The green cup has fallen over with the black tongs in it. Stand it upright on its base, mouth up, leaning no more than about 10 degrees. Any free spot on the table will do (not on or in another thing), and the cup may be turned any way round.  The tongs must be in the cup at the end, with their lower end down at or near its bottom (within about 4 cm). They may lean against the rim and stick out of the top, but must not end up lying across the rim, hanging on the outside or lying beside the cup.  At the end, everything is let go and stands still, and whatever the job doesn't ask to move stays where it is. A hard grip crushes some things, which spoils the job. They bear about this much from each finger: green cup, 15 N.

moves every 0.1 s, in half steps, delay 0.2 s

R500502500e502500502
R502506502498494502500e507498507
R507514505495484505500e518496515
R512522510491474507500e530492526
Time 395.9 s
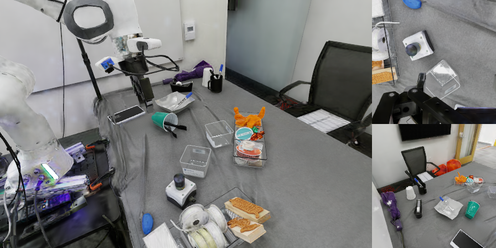C534 R462581389511597479456524587084e345473381

R518534515489464510500e544490536
R525544518488456514500e559490544
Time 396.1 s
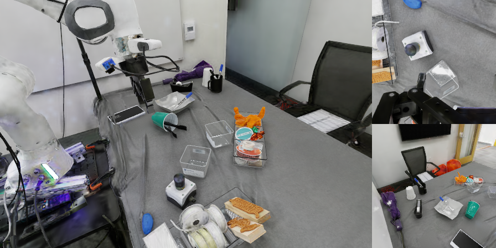C534 R462581390511597479454524586084e346473381

R528556524489446518500e574490550
R531568532489440522500e588492549
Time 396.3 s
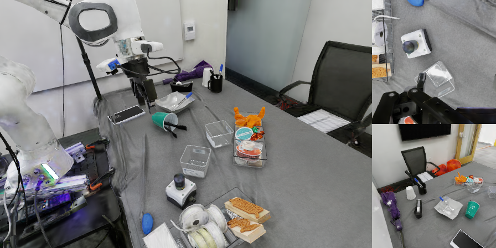C534 R462584392511597477445525580084e348472384

R531580542492434526500e602496547
R528592554496428529500e611500542
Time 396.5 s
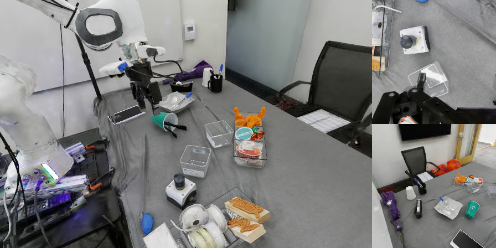C534 R463588393510596474434526570084e352471387

R524602567501422532500e620506534
R518608578507418533500e625512524
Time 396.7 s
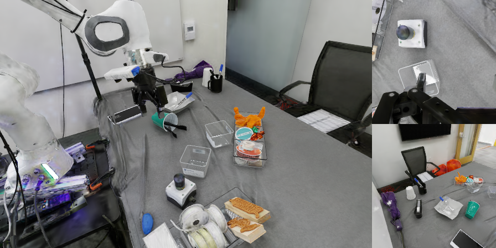C534 R464594396508596472421523557084e358471391

R512612591513416534500e627518513
R506610604519416534500e628524501
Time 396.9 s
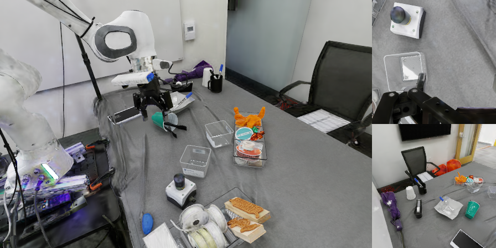C534 R465601401506596473410517540084e366471393

R501604615525416533500e624530491
R497596628533416529500e621534482
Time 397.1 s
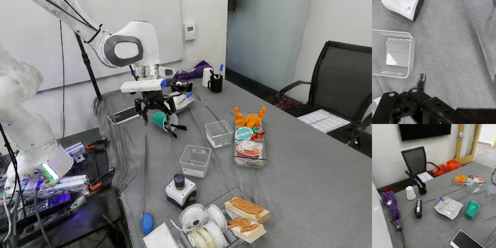C534 R464609407503597476402508519084e374472394

R494582638538416525500e614538467
R495566644545420519500e606540454
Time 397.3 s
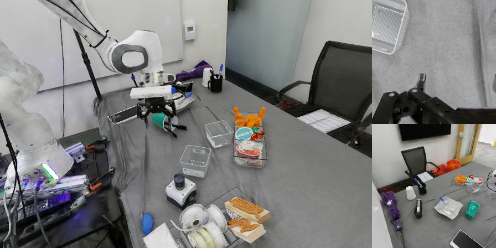C534 R463617415500598480400499498084e382474394

R496546648549426515500e597542447
R500526648550430509500e586542443
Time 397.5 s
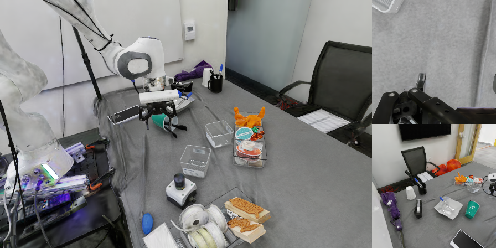C534 R461623424497599488403494476084e390476393

R503508643551436504500e576542440
R506492637549444501500e566540440
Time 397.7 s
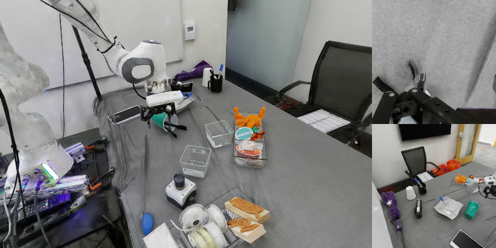C534 R460627435494600497410494457084e396479390

R509480624546452497500e556538439
R512472609544460495500e546534443
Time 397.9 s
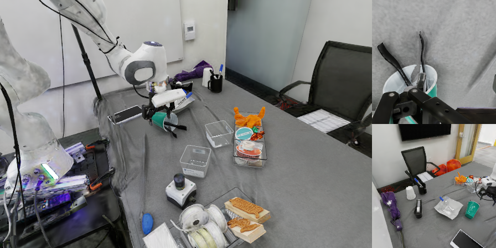C534 R459628445493599507418498442084e401481386

R514468591538466494500e537530450
R515470571532474495500e528526457
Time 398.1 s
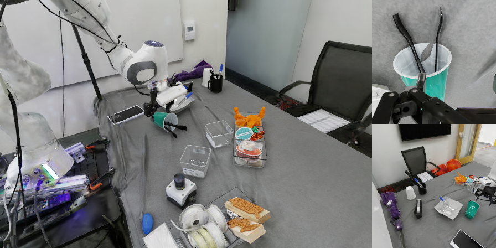C534 R459627453492598516426505433084e404484383

R511476549524482496500e520518469
R511484531516490498500e513512478
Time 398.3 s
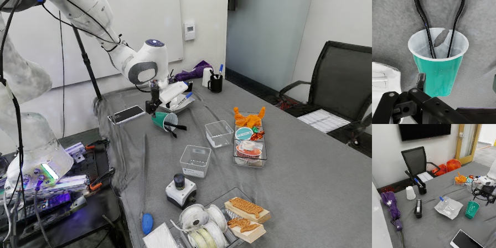C534 R460625460491597523432511427084e407485380

R509488519510496499500
R508490511508498499500
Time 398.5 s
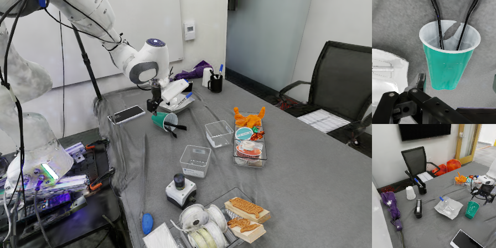C534 R460623463491596528436515425084e408487378

R507490509506498499500
R507490507
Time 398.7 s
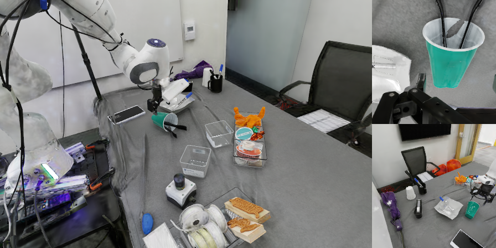C534 R460623464490595529436516425084e409487377

R507492505
R505494505
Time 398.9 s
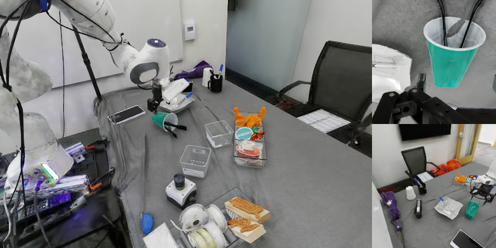C534 R460623464490595529436517425084e409487377

R503496504
hold
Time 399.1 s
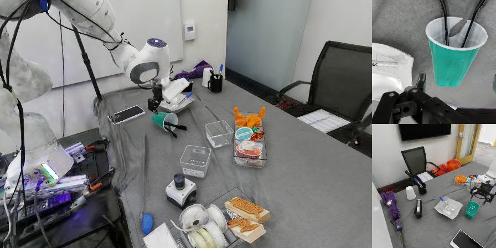C534 R461623464490595530437517425084e409488377

hold
hold
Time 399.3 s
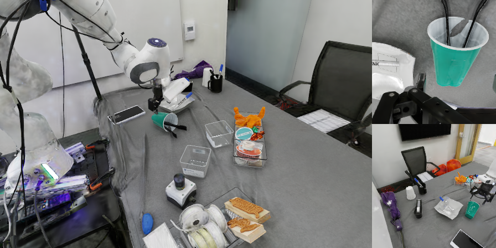C534 R461622465491595531437518425084e409488376

hold
hold
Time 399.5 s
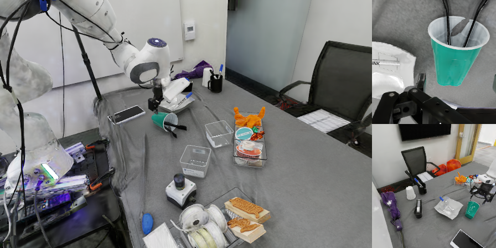C534 R461622465491595531437518425084e409488376

R489512510500502500500
R479526521
R469550535500504500500
R464570540
R468564531
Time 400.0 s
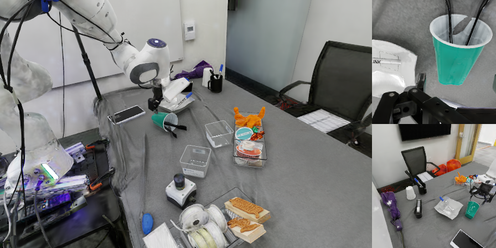C534 R461623466491594532437520425084e410488377

R477564524
R486560516
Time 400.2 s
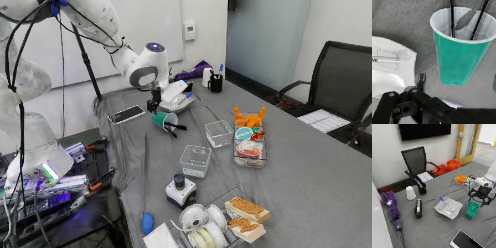C534 R458627470490594533436520426084e413490379

R494554511
R498550510
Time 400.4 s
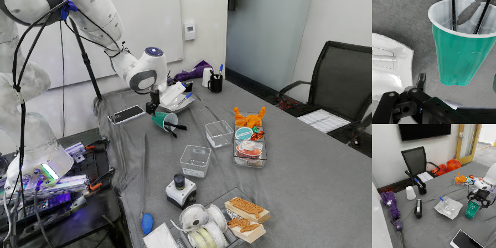C534 R456631472490594533436520426084e415492382

R502544512
R503538510
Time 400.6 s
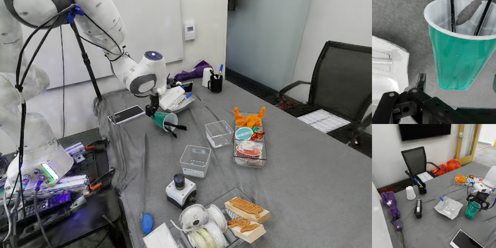C534 R455635473490594533436519426084e417493384

R503534510
R503530508
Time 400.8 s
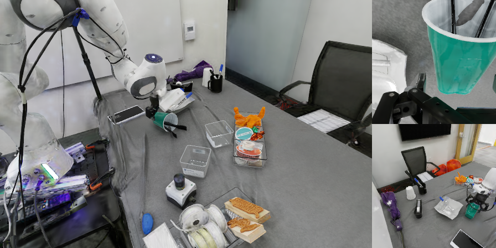C534 R454637473490594533436519426084e419495385

R503530508
R503528508
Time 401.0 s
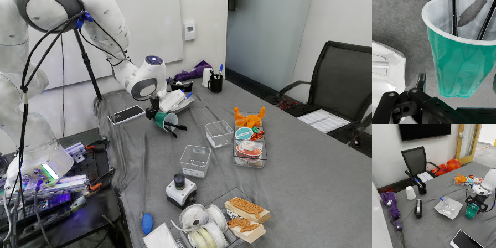C534 R454639474490594533436519426084e420496386

R501528506
R501524504
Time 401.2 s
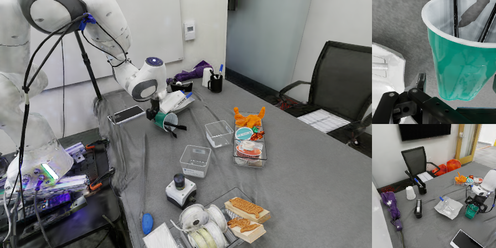C534 R454640475490594533436519426084e421497387

R502518502
R504514501
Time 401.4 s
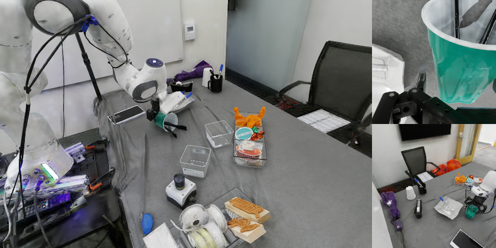C534 R454642475490594533436519426084e422498388

R504510499
R504510499
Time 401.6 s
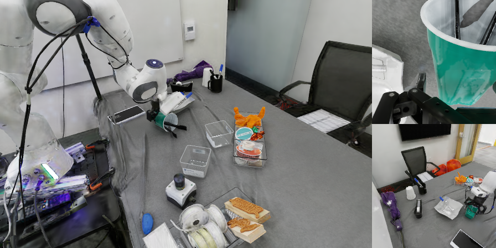C534 R454642475490594533436519426084e422498388

R502510498
R502508500
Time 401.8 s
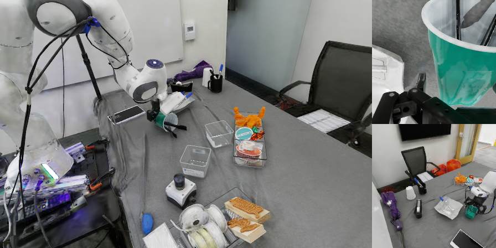C534 R454643475490594533436519426084e422499388

R500506500
hold
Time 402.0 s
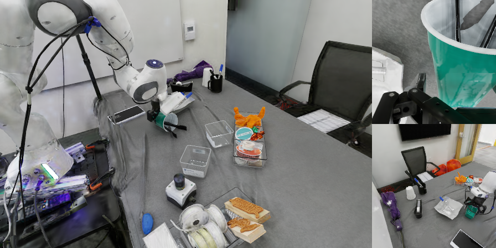C534 R455643475491594532436519426084e422499389

hold
hold
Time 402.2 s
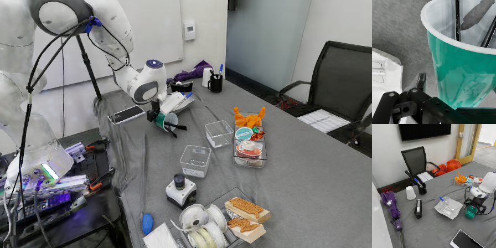C534 R454644475491594532436519426084e422499390

hold
hold
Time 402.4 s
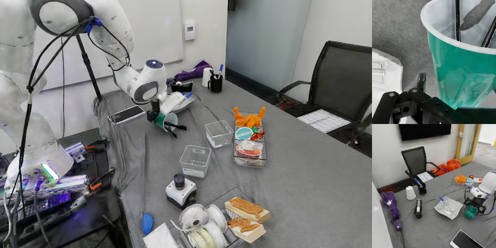C534 R455644475491595531436519426084e423499390

hold
R502504498500500500490
R503508495500500500490
R505512495500500500492
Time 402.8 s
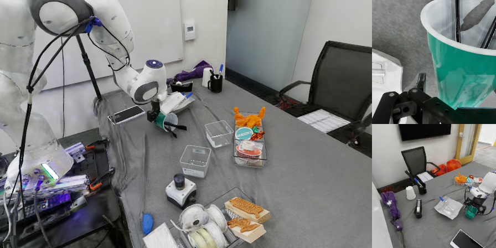C534 R455644475491595531435519426083e423499390

R505516495
R506518497
